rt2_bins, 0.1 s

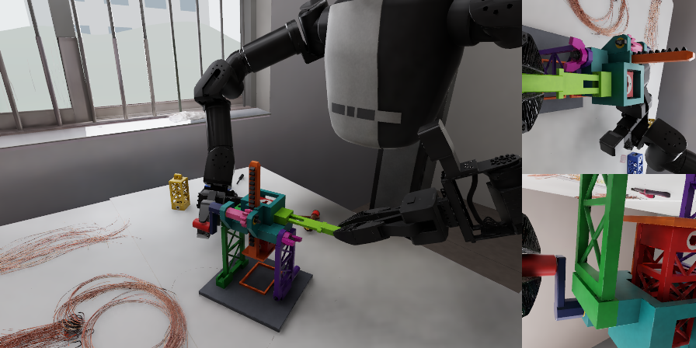R 476 -68 143, 59 78 22, -24 -9 97, 21. L 311 153 181, 32 -81 -48, -93 -37 0, 18. Camera 712 435 479, -57 -73 -38, -79 61 1

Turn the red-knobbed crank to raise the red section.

0 120 125 131 128 128 128 238 128 128 128 128 128 128 248
